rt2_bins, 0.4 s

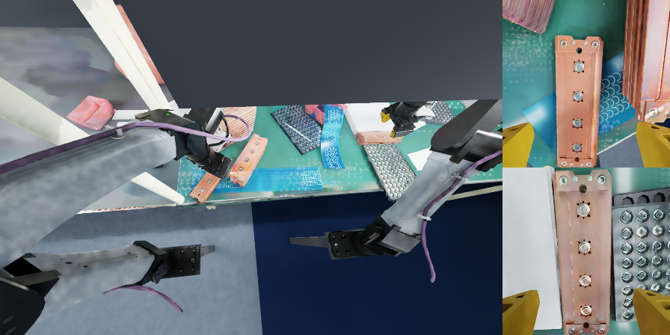R 408 -559 90, -2 -25 -97, -100 3 2, 68. L 276 152 104, 21 -12 -97, -54 -84 -1, 77. Camera 44 71 557, 42 -8 -90, -8 -100 5

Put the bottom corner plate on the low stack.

0 128 128 128 128 128 128 65 125 136 125 129 128 127 46
